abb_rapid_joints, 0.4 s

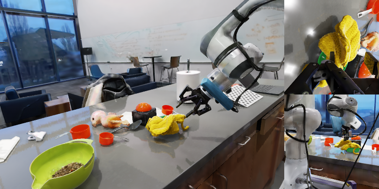R joints 25 -28 -45 -162 66 163 -28, 440 -88 136, 62 36 -70, 56 42 72, 56. Camera 25 483 404, 74 -62 -26, -65 -75 -6
MoveAbsJ [24.9,-27.9,-45.3,-161.7,66.3,162.6,-28.4], vmax, fine, tool0;
g_MoveTo 56.5;

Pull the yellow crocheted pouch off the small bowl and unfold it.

MoveAbsJ [25.7,-27.4,-46.2,-160.8,67.7,163.0,-30.3], vmax, fine, tool0;
g_MoveTo 55.8;
